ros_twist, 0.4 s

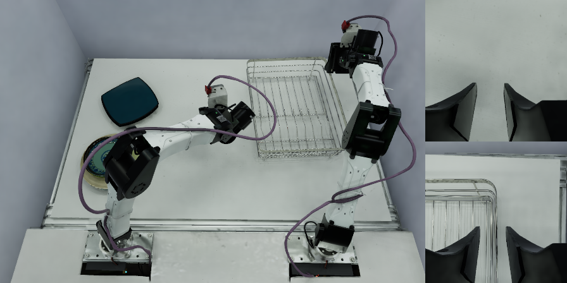R 618 -408 145, 78 8 -62, 6 -100 -5, 32. L 368 29 120, 74 25 -63, 28 -96 -6, 34. Camera -164 16 962, 49 1 -87, 1 -100 0

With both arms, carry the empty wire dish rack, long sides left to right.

right_twist: {linear: {x: 0.000, y: 0.000, z: 0.000}, angular: {x: 0.00, y: 0.00, z: 0.00}}
right_gripper: {position: 0.033}
left_twist: {linear: {x: -0.042, y: -0.134, z: 0.044}, angular: {x: 0.09, y: -0.09, z: -0.18}}
left_gripper: {position: 0.035}
